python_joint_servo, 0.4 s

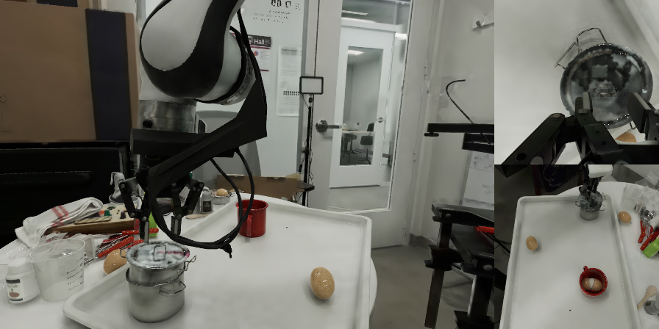R joints 17 45 -5 -101 13 149 41, 652 153 132, 5 10 -99, 62 78 10, 41. Camera 350 485 331, 39 -90 -18, -92 -40 1
arm.servo_j([0.300, 0.784, -0.093, -1.768, 0.235, 2.602, 0.714])
arm.gripper.move(0.041)

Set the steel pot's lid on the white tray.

arm.servo_j([0.287, 0.811, -0.076, -1.761, 0.248, 2.628, 0.694])
arm.gripper.move(0.042)
